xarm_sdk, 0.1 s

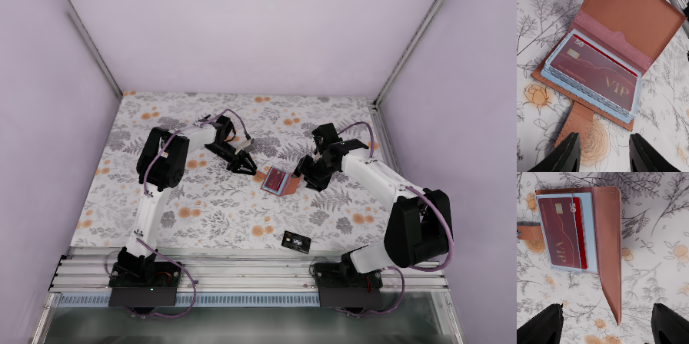R 282 -169 109, 15 32 -93, -42 -83 -35, 57. L 356 -11 44, -34 -82 -47, -87 9 48, 32. Camera -110 4 850, 49 -4 -87, 0 -100 4
right.set_servo_cartesian([281.6, -169.1, 109.3, -159.2, 0.7, -26.7])
right.set_gripper_position(516)
left.set_servo_cartesian([355.7, -11.5, 43.6, 134.2, -48.1, -58.3])
left.set_gripper_position(296)

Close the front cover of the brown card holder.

right.set_servo_cartesian([281.7, -160.3, 83.5, -154.3, 0.5, -24.0])
right.set_gripper_position(511)
left.set_servo_cartesian([353.1, -17.4, 53.5, 130.0, -38.2, -46.8])
left.set_gripper_position(216)
